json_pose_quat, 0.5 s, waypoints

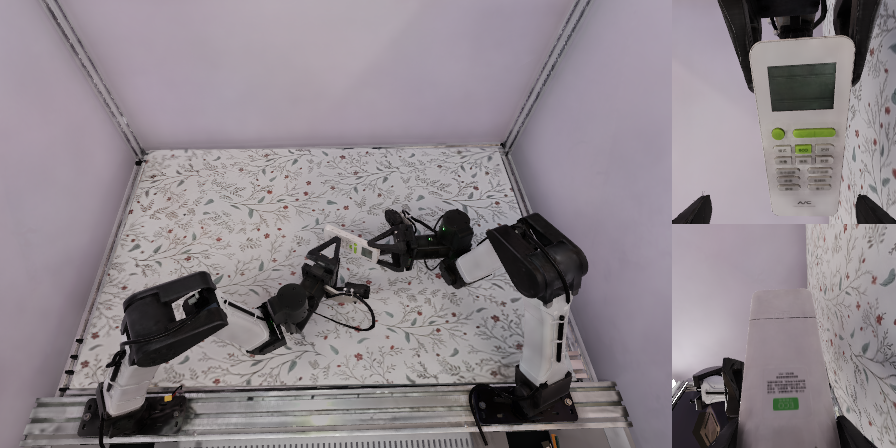R 315 -104 123, -3 100 -2, -6 -2 -100, 54. L 306 -17 135, 86 -51 0, 1 1 -100, 83. Camera -116 -2 889, 55 -2 -83, -3 -100 1
{"right": {"position": [0.315, -0.104, 0.123], "rotation": [0.698, -0.715, 0.011, 0.034], "gripper": 0.054}, "left": {"position": [0.306, -0.017, 0.135], "rotation": [0.356, -0.347, 0.615, -0.612], "gripper": 0.083}}

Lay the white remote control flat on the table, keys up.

{"right": {"position": [0.317, -0.104, 0.135], "rotation": [0.711, -0.703, 0.000, 0.012], "gripper": 0.014}, "left": {"position": [0.305, -0.022, 0.135], "rotation": [0.349, -0.343, 0.617, -0.616], "gripper": 0.084}}
